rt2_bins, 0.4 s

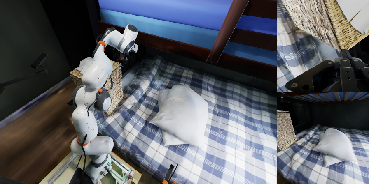R 613 244 658, 11 49 -87, 29 82 50, 1. Camera -107 -417 1258, 58 38 -72, 56 -83 0

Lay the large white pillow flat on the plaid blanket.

0 141 99 110 125 130 110 254
